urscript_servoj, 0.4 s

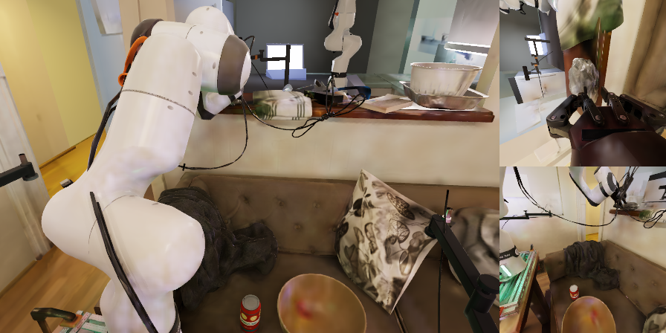R joints -11 35 19 -88 -51 176 -50, 865 124 797, 83 12 -55, -54 -8 -83, 38. Camera -282 -255 1072, 87 20 -44, 23 -97 0
servoj([-0.1981, 0.6074, 0.3348, -1.5276, -0.8975, 3.0752, -0.8646])
rq_move(145)

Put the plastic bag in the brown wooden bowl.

servoj([0.0312, 0.6413, -0.0087, -1.4748, -1.0376, 3.2661, -0.5823])
rq_move(0)
